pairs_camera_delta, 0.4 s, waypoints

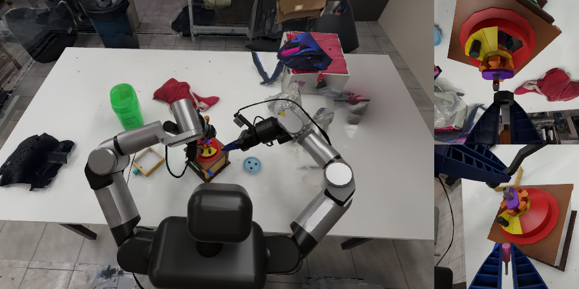R 33 18 1015, -83 34 44, 30 -40 87, 10. L -56 -47 1010, 12 9 99, -97 -19 13, 12. Camera 1051, 0 -55 -83

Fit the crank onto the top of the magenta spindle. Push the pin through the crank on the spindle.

R: position x=-2 y=-5 z=-4 rotation rx=-1.3 ry=-0.5 rz=+2.0 grip=-10 | L: position x=+9 y=-1 z=+3 rotation rx=+0.5 ry=+0.8 rz=+0.8 grip=-12
